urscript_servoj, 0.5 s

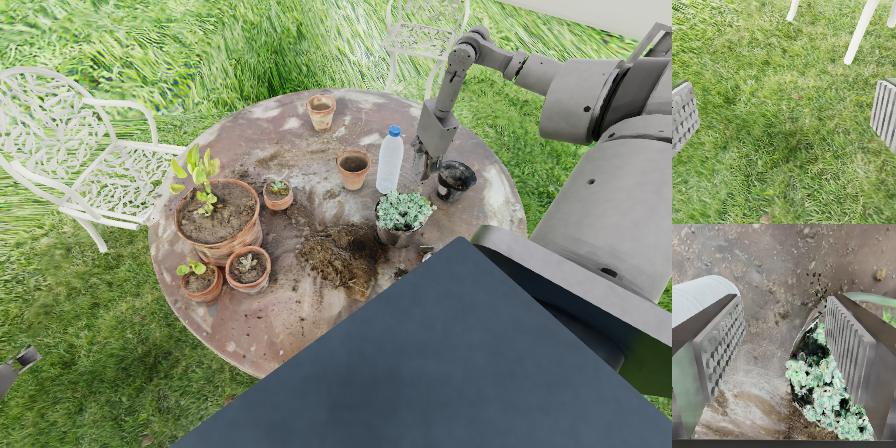R joints -106 37 109 -109 69 91 128, 410 -603 185, 7 -7 -100, -95 31 -9, 42. L joints 74 105 -97 -70 12 35 -20, 602 454 42, 73 2 -68, 2 -100 -1, 81. Torso joints 194. Base. Head -36 54. Camera 47 -36 817, 45 -35 -82, -59 -81 1
servoj([-1.8526, 0.6482, 1.8940, -1.9018, 1.1999, 1.5880, 2.2351]) # right
rq_move(121) # right
servoj([1.2908, 1.8246, -1.6874, -1.2155, 0.2162, 0.6174, -0.3440]) # left
rq_move(0) # left
set_torso([0.194])
set_base([0.000, 0.000, 0.0000])
set_head([-0.6209, 0.9503])

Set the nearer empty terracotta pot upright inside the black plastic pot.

servoj([-1.7349, 0.6904, 1.8135, -1.9214, 1.1408, 1.6455, 2.3546]) # right
rq_move(115) # right
set_base([0.000, 0.000, -0.0001])
set_head([-0.6195, 0.9480])
